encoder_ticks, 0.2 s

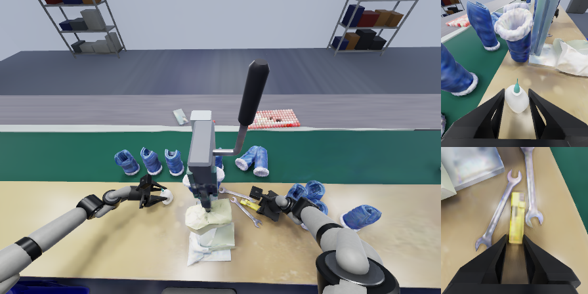R joints -54 44 -89 -49 41 -12 -42, 452 -311 13, 17 44 -88, 93 -37 0, 30. L joints -23 43 -40 -81 23 -7 -48, 489 97 64, 23 -84 -49, -97 -26 0, 43. Camera 172 -161 739, 65 3 -76, 2 -100 -2
1432,2547,1040,1496,2512,1908,1573,30,1787,2535,1587,1124,2313,1970,1496,43

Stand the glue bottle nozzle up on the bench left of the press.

1429,2551,1038,1490,2514,1909,1575,0,1787,2536,1586,1121,2311,1974,1499,72
